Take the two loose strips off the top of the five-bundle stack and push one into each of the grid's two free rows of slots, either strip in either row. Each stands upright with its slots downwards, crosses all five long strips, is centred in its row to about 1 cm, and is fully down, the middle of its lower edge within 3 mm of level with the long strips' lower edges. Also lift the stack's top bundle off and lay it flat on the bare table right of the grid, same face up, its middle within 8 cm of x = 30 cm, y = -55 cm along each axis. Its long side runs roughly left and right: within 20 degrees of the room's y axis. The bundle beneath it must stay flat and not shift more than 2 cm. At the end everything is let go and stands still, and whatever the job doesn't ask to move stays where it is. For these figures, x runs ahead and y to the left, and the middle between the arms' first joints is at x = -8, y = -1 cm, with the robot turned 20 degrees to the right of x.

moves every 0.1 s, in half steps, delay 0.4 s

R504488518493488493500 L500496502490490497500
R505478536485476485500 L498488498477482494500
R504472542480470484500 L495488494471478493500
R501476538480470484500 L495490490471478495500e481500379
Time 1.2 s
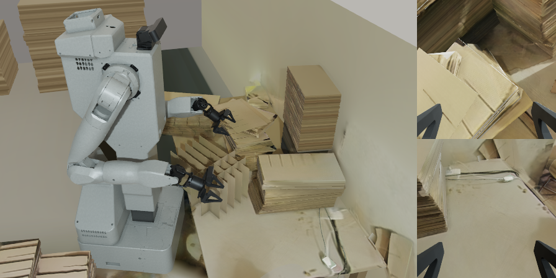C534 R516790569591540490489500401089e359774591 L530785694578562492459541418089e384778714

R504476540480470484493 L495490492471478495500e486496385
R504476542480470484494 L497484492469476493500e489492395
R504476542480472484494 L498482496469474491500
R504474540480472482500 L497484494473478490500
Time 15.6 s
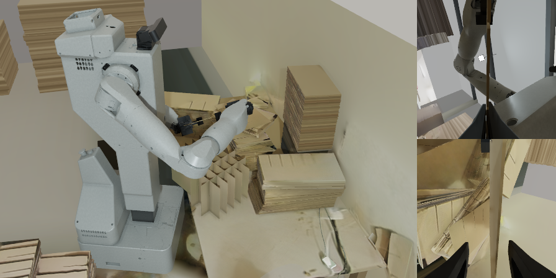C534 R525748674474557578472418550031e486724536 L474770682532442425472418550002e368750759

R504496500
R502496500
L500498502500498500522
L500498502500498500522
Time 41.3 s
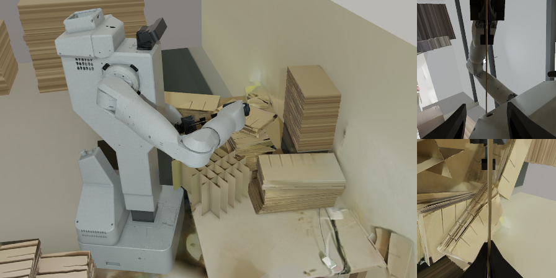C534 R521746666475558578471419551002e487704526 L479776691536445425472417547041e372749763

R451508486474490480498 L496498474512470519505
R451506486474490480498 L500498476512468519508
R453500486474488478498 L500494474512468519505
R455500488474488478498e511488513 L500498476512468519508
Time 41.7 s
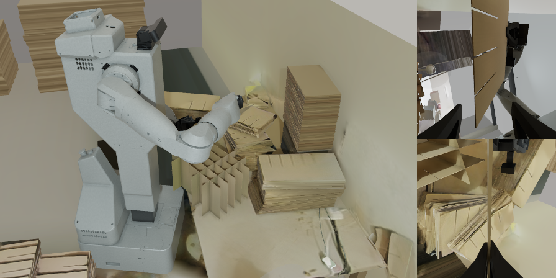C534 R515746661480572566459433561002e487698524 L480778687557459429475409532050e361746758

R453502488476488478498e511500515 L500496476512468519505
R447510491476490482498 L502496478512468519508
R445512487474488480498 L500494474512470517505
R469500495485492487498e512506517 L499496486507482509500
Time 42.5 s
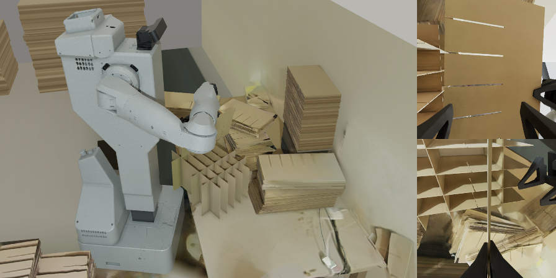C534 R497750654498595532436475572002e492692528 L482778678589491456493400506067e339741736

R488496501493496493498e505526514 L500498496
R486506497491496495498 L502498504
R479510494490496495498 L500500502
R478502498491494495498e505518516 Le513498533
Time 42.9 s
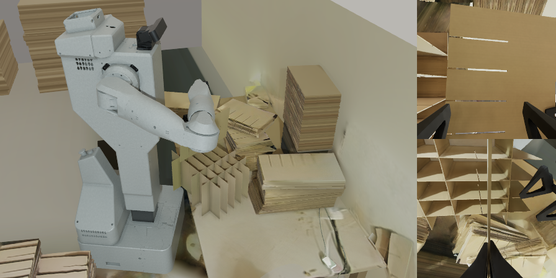C534 R492751652505597522432487572002e494693532 L482778675594499467500400501072e335740730

R484498497493496493498e503522514 Le518498541
R482504500493496495498
R482508498494496499498
R492502501
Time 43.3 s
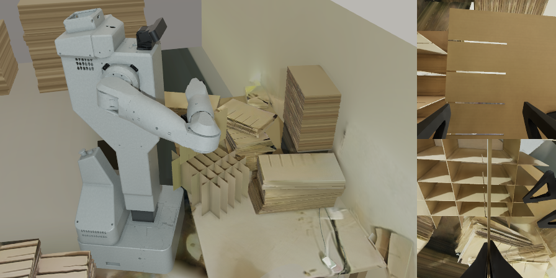C534 R491751651509598516430495571002e495696534 L482778675595500468500400500072e336740732

Le512500525
Le512500525
hold
hold
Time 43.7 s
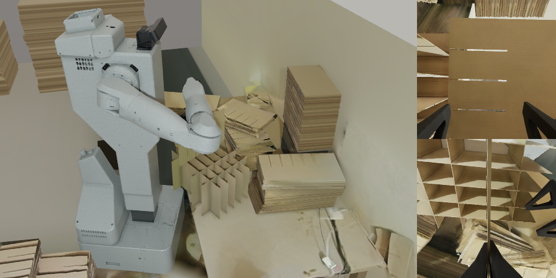C534 R488752651512599512428500570002e496698536 L482778676595501467500400499072e338740736

hold
hold
hold
hold
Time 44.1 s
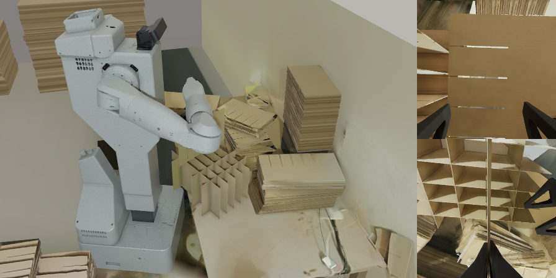C534 R488752651512599512428500570002e496698537 L481778675594501467501400499072e339739739

hold
R509516509498500500498
R518532516496502502498
R513542515
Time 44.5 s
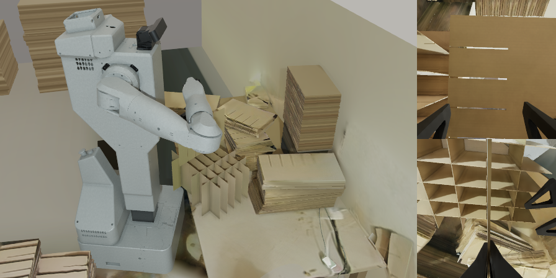C534 R488752651512599512428500570002e496698537 L481778675595501467501400499072e339739739

R501544506
R494550501e484560499
R496556500e478570500
R494566499
R494558499
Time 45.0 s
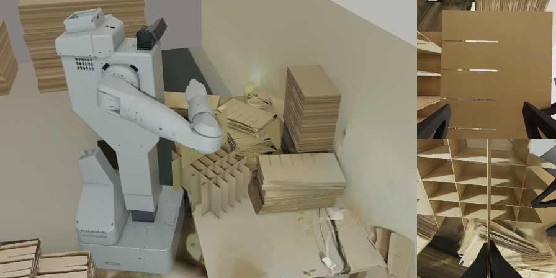C534 R491757653512599510429501571002e497701539 L482778675595501467501400499072e339739739

R496546500
R498526500e484538501
R498522500e484538499
R496526500
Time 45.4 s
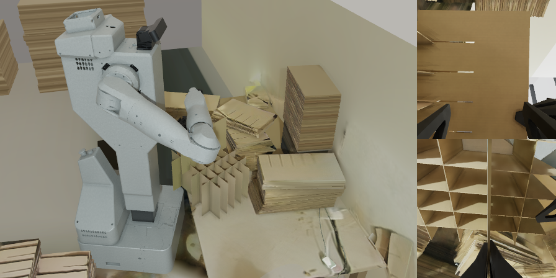C534 R490768653512599511429501570002e493711539 L482778675595501467501400499072e339739739

R496530498
R498522498
R500518500
R498518500e488524501
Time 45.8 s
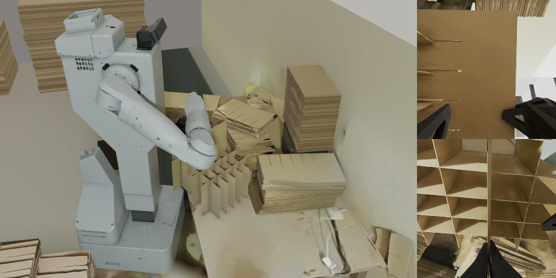C534 R490773653512599511429501570002e491717539 L482778675595501468501400499072e339739739

R496520500e486528501
R494520499
R498512498
R502504500
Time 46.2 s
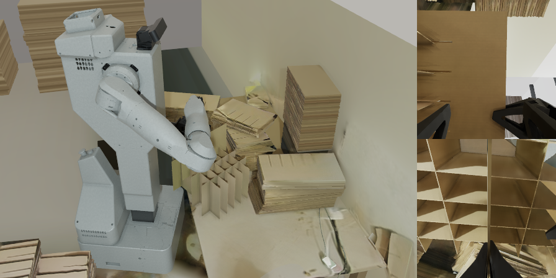C534 R490776653512599511429501570002e489720539 L482778675595501468501400499072e339739739

hold
hold
hold
R500508500
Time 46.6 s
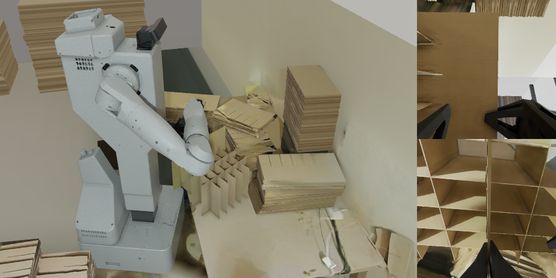C534 R489779653511599510429500570002e487724539 L482778675595501468501400499072e339739739

R500512502
R502516502498500502498
R500518502
R500512502
R498512500
R498514500e488522499
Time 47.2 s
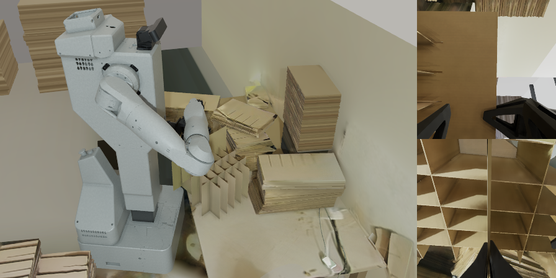C534 R491780653511599510429501570002e487724539 L482778675595501468501400499072e339739739

R498518500e486524499
R494520501
R498518500
R500516500
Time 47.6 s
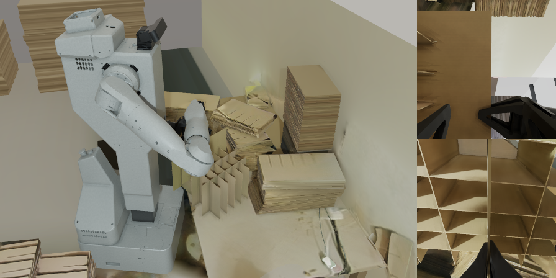C534 R491783653511599510429501570002e487725539 L482778675595501468501400499072e339739739

R500516500
R496510500
R496506498
hold
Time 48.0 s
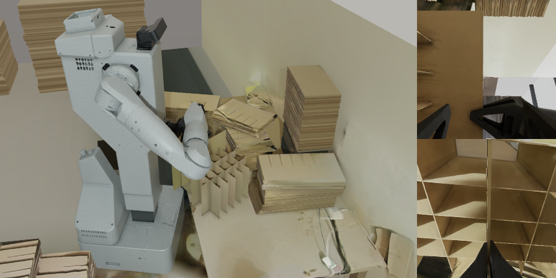C534 R491786653510599510429500570002e485729539 L482778675595501468501400499072e339739739

hold
R498524500
R498546500
R498554498 L507498530500490500500e506496518
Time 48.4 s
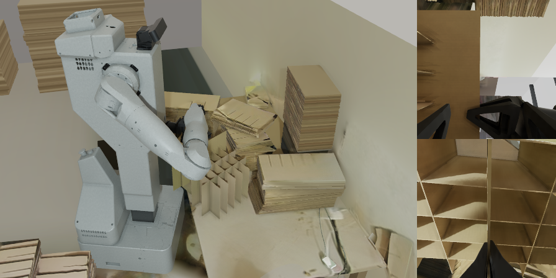C534 R491787653510599510429500570002e484730539 L482778675595501468501400499072e339739739

R498548498 L513498559500478498500e501492512
R498538500e478530500 L514500567502478500500
R498536498e478530500 L514500569500476500505
R494540501 L512500569500474502505
R496538500 L510500567500474502500e503494512
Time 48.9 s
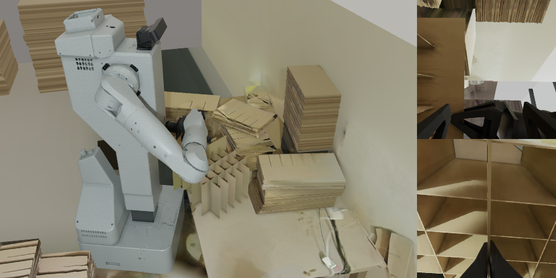C534 R491795653510599510429500570002e482734539 L483778679596500473500400500072e339739739

R498532498 L512500567500476500500
R498524500 L514496571502476500500
R498520500 L514498569500476500500
R498512500 L512500565498476500506
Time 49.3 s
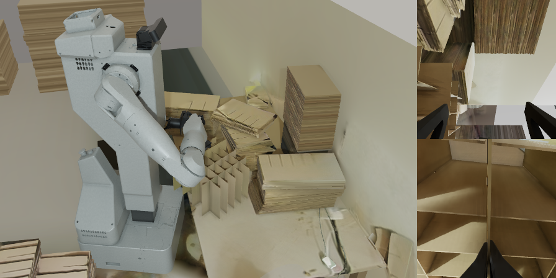C534 R491802653510599510429500570002e478738540 L487777694600500491500400500076e338739738

R498504500 L512502569500474502506
L514500569500474502500
R498500502500498500516 L516498569500474500500
R498500500500498500516 L516500569498474500500e503530447
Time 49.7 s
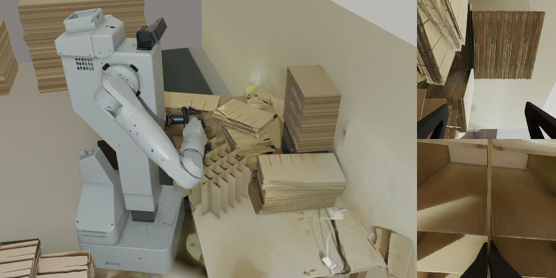C534 R491807653510599510429500571002e477740540 L489776708600499507499400499077e338740737

R500500502500500500513 L514502569498474500500e505532443
R500476500 L514502567498474500506
R498450500 L516504569500472500506
R500440502 L516504561500476500500e520538452
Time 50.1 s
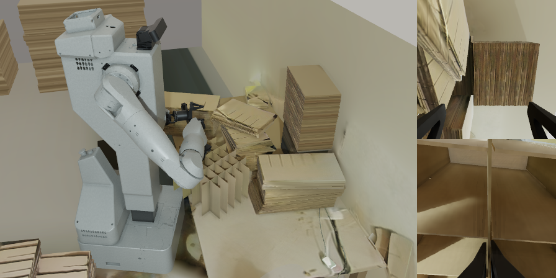C534 R491807653510599510429500570010e477740540 L492775722597499525500400499081e338743731

R514442499508506497500 L517520555500478500500e525544440
R513450493514510499500 L514544545498478500500
R513468483520516500507 L512568523498482500500
R512482481522518500507 L511572509500488500500
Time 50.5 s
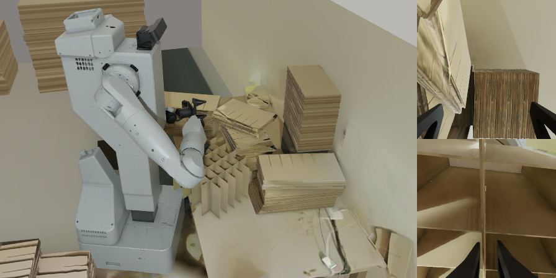C534 R489802653509599509428500570016e477739539 L495776736590499543500400499086e341750722

R508494481518516500500 L508560499498492500500e525530446
R506496481518514500505 L506562499498492502500e525528444
R509490485522516500505 L508570495500492500500
R509490483518516500500 L510560497
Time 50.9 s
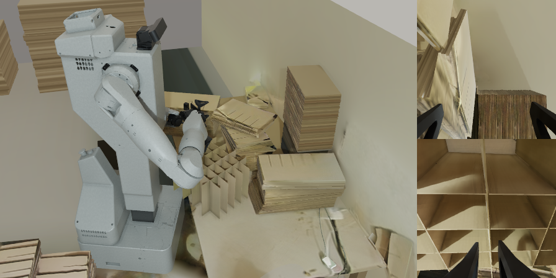C534 R492792653511597520434492575021e476736534 L498784745584499555499400499086e347758712

R510494479520518500505 L508536499
R513488483526520500505 L502508498
R514486477528524501507 L500496498
R514490473528524501505
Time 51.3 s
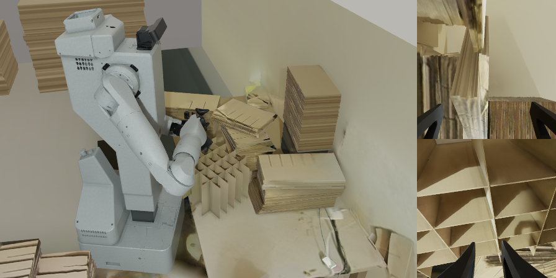C534 R494790650514593533442481579026e468736525 L499798745580500560500400499086e351763703

R514488475528524499507
R512490475528524501505
R512488477528522501507
R514488475528522499505 Le499498512
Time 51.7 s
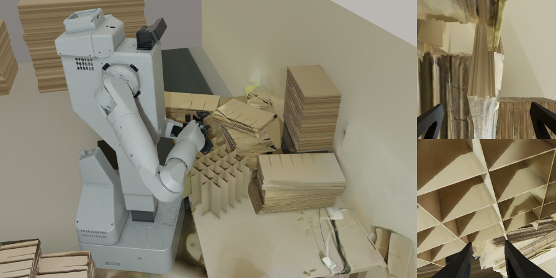C534 R497787648520585548453465581033e458736517 L500800745580500560500400499086e354765702

R514488477528524499507 Le501500512
R512490477528524501505
R510488479528522501507
R512488479528522501505
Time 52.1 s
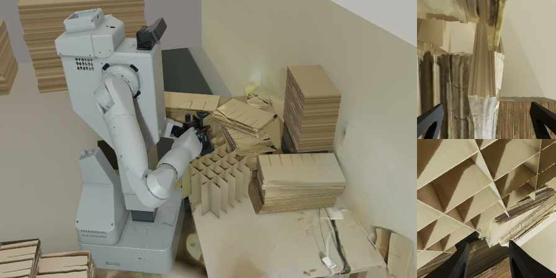C534 R501784645529573562466447578040e448735509 L500800745580500560500400499086e354765703

R512488481530522501507e449506487
R511490483530524501505e451512492
R505496490528524503509
R503498494528522503507
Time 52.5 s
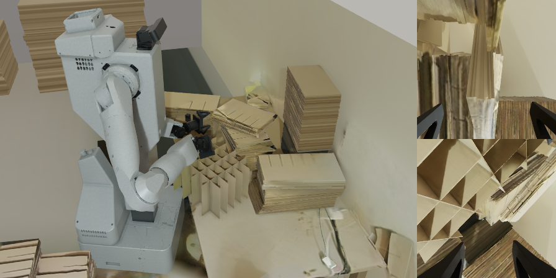C534 R504780642540558571477431569048e438734504 L500800745580499559500400499086e353765704

R508492495530522501510
R512490497530522501507
R508494499528522501510
R506492501528522501507
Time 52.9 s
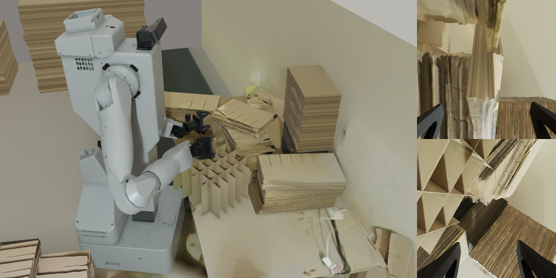C534 R506776640552542575487417555057e430736503 L500800745580499560500400499086e353765704

R506490503530522501510
R508492503530522501507
R504500502518512502500
R502498502516512503507
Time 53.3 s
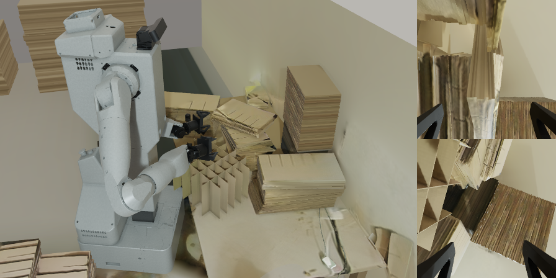C534 R509773639564525573494407537068e425740504 L500800745580500560500400499086e353765704

R508490499522516500507
R508492501518514500500
R503500506518514502507
R506492501524518502506
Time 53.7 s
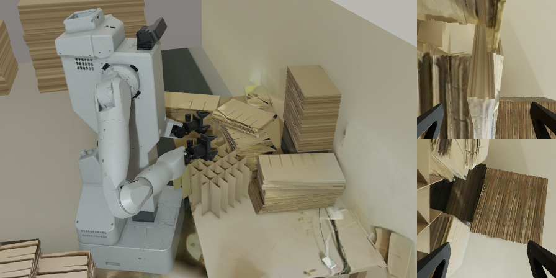C534 R510771640572513568498402520077e421745508 L500800745580500560500400499086e353765704

R504496502518514502500
R498502504508504501500e483518516
Re489508507
hold
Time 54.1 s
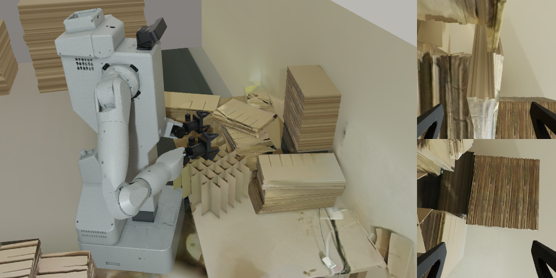C534 R512768639579503561499400506085e419750511 L500800745580500560500400499086e353765704

hold
hold
L517496511
L532492523
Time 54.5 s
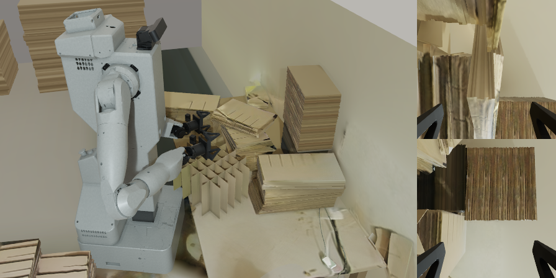C534 R513768639582499557499400500086e416753514 L500800745580500560500400499086e354765704

L528494518
L530492517
L526500518
L526504518
L517502513e516510497
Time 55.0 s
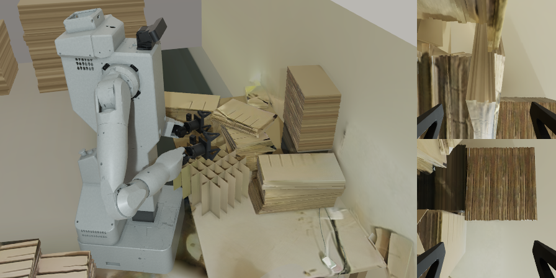C534 R513768639582499557500400500086e416753514 L502800746581500559500400499086e355766706

L517498509e515510493
L515502507
L515504507
L517502507
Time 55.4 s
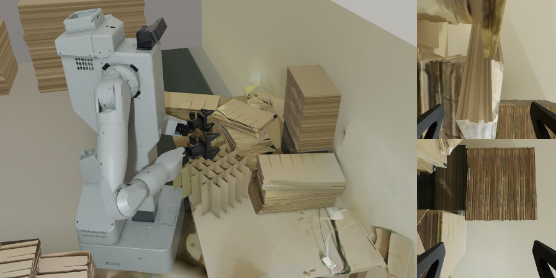C534 R513768639582499557500400500086e416753514 L506799750580499560500400499086e359768708

L517500509
L517500509
L510500505500500500460
L506500503500500500460
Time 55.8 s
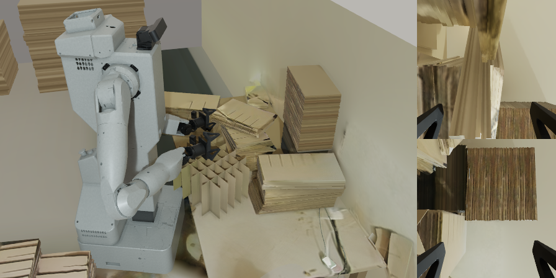C534 R513768639582499557500400500086e416753514 L509799751580499560500400499086e361769708

L504502500498500500460
L502502500500500500460
L502500500500500500460
L504498500500500500460
